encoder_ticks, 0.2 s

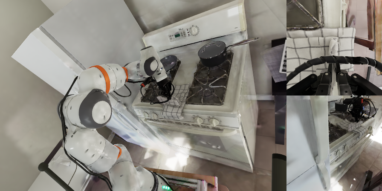R joints -47 5 38 -121 -4 112 95, 487 -81 83, -22 2 -98, -95 20 22, 10. Camera -97 -489 735, 58 57 -59, 26 -81 -53
1516,2106,2486,673,1998,3325,3133,10

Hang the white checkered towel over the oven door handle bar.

1518,2126,2489,673,2002,3332,3130,0
